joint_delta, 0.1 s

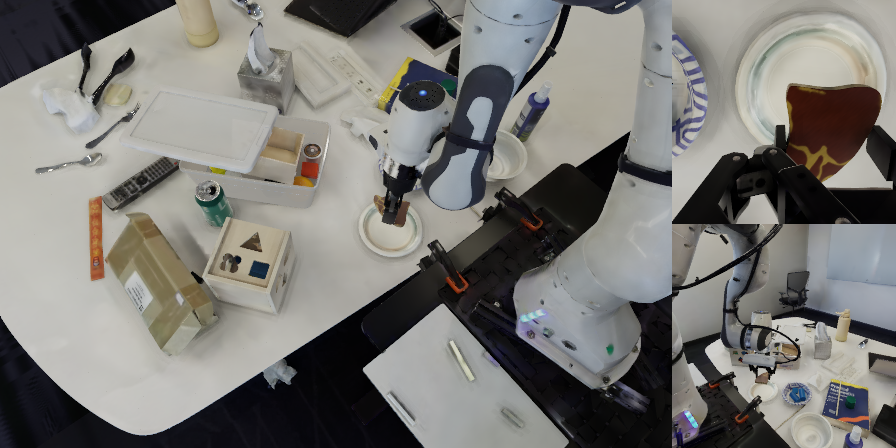R joints -2 30 1 -154 -34 183 -5, 359 57 96, -2 4 -100, -59 80 5, 61. Camera 60 470 978, 35 -30 -89, -63 -78 1

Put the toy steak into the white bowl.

R425456523476486474475461
